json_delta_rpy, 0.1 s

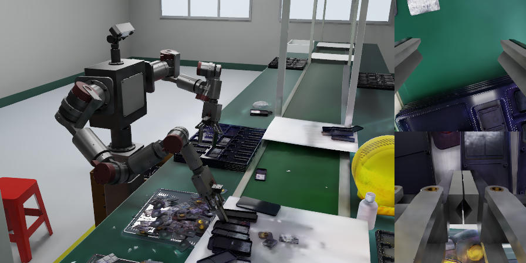R 598 -399 23, 47 4 -88, -1 -100 -4, 1. L 374 64 109, -8 -23 -97, -95 31 0, 70. Camera 937 -1617 820, -32 88 -34, 94 34 0

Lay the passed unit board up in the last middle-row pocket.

{"right": {"position": {"x": -0.7, "y": 0.2, "z": 1.1}, "grip": 0.00}, "left": {"grip": 0.87}}
